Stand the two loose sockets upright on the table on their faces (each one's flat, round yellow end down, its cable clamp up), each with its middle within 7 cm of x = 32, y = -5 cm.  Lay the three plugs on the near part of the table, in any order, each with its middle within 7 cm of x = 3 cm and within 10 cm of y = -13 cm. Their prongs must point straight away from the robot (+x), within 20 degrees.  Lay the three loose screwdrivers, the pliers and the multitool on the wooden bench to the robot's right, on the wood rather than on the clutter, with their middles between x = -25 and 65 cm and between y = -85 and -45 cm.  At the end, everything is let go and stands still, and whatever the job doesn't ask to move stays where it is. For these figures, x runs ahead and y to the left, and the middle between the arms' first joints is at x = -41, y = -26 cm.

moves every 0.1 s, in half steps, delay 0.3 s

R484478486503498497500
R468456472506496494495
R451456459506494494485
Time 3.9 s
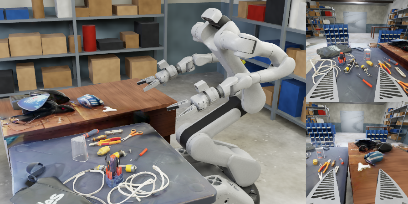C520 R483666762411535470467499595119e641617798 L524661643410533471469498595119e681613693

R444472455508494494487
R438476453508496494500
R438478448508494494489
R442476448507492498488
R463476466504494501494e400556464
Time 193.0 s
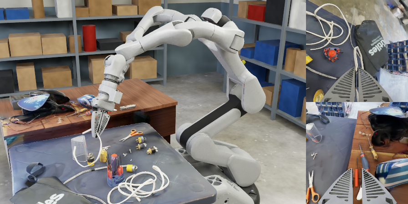C520 R430676742452582468446501584024e513573835 L438669590475584452427452452006e531561660

L493536489498508499500
L496534494498506499500
L495538496498506499500
L497536497498506499500
L497530497
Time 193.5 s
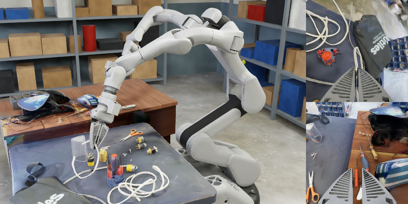C520 R430676742452582468446501584024e513573835 L437680587473584453425451456006e530570657

L498524495498504499500
L499522497e501512492
L498518499497504501500
L505518491
L506516496
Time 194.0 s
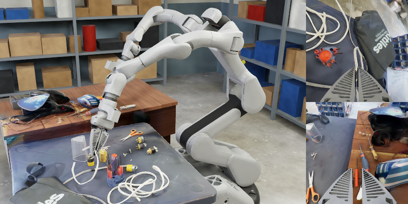C520 R430676742452582468446501584024e513573835 L436687587471583453423451459006e529575657

L501514498
L499512497
L499510497498504499500
L498506499
hold
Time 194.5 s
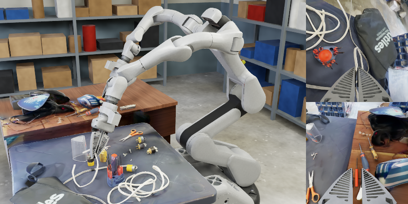C520 R430676742452582468446501584024e513573835 L436690586471583453423450460006e529577656

hold
hold
hold
hold
hold
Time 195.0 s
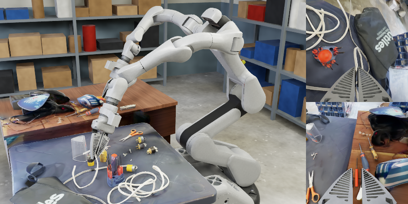C520 R430676742452582468446501584024e513573835 L436691586470583453423450461006e529577656

hold
L490504492
L479510486
L483524490
L489536494
L508540503
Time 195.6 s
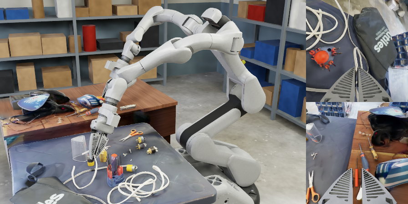C520 R430676742452582468446501584024e513573835 L434691585470583452423450462006e529580656

L522540514
L529532513
L525524507
L523528508
L522532510
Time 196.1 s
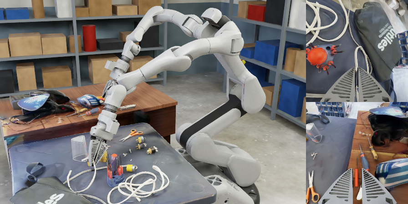C520 R430676742452582468446501584024e513573835 L435699585470583452422450463006e529589659

L518532509
L519534507
L515524505
L513522505
L511522504
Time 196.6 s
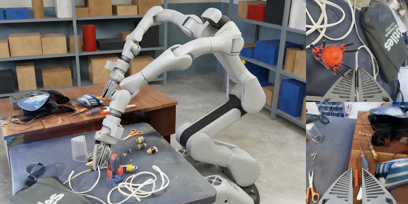C520 R430676742452582468446501584024e513573835 L439706586469582452422449463006e529587656

L509520503
L508516501
L506514502
L505514504
L502512505
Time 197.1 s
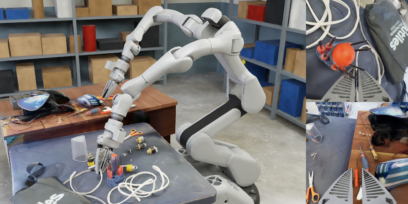C520 R430676742452582468446501584024e513573835 L441711587470583452422450463006e529590656

L502512505
L502514505
L502512505
L502508505
L504506506
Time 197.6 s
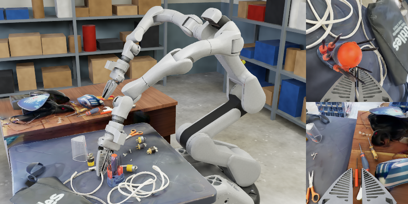C520 R430676742452582468446501584024e513573835 L441713587470582452422450462006e529592656

L504506506
L505506504
L505506504
L503504503
L503504503
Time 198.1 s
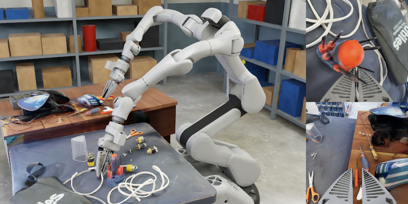C520 R430676742452582468446501584024e513573835 L441714587470582452422449463006e530593657

L503504503
L503504503
L500502500
L498500499
L496498499
L492496497
L494496498500500500514
